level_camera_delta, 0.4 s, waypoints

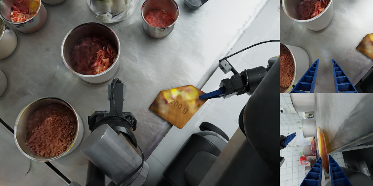R 223 832 193, -94 24 -24, 23 97 6, 14. L -82 688 111, -16 87 48, 98 17 1, 31. Camera 847, 0 97 25, 100 0 0

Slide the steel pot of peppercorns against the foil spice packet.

R496472504500500500486 L376496449514463495508
